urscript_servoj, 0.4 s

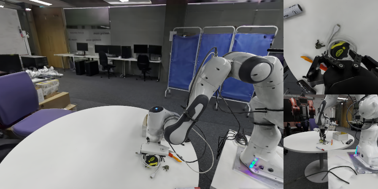R joints 43 34 -5 -118 4 152 94, 462 360 28, 0 -1 -100, 86 51 -1, 85. Camera 147 882 681, 58 -73 -37, -77 -63 4
servoj([0.7460, 0.5893, -0.0795, -2.0575, 0.0736, 2.6473, 1.6445])
rq_move(9)

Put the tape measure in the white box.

servoj([0.7486, 0.6121, -0.0805, -2.0407, 0.0797, 2.6555, 1.6606])
rq_move(159)
